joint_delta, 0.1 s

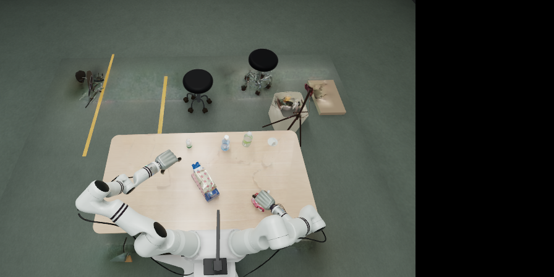R joints 14 -93 -13 -58 -102 73 -32, 251 -325 41, 0 0 -100, 69 73 0, 81, tips -27 88 128, -33 158 132, -37 89 85, -45 91 64, -61 91 54. L joints -56 -37 1 -109 93 39 7, 390 221 297, -1 0 -100, 65 -76 -1, 97, tips -5 75 135, 5 161 136, 16 87 86, 30 90 69, 47 90 62. Camera -90 31 1440, 50 -2 -87, -2 -100 0

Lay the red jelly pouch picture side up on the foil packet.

R506526504460503497486479i500500500 L500500500500500500500506t500501500i500499500
